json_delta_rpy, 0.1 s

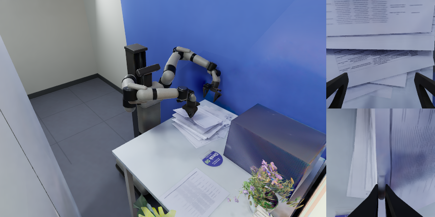R 377 83 134, 0 9 -100, -7 99 9, 8. L 302 354 125, 2 -42 -91, -100 -4 -1, 86. Base. Camera 1099 -741 933, -64 52 -56, 63 77 0

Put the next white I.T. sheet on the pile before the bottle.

{"right": {"position": {"x": 1.6, "y": -1.1, "z": 11.7}, "rotation": {"roll": 3.4, "pitch": 0.2, "yaw": -1.1}, "grip": 0.00}, "left": {"grip": 1.00}}
